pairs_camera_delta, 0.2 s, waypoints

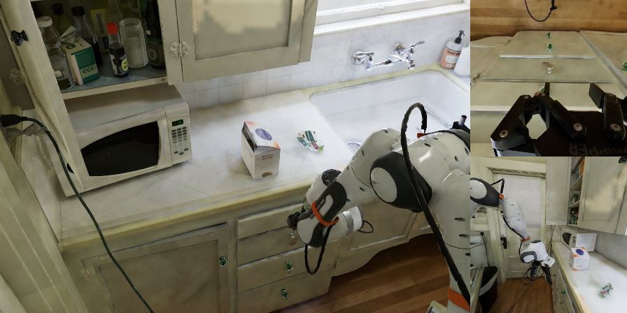R 229 230 1422, -11 49 86, -95 22 -24, 66. Camera 1075, 0 -74 -68

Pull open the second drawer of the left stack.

position x=+0 y=+2 z=+2 rotation rx=+0.2 ry=-0.1 rz=+0.0 grip=+1
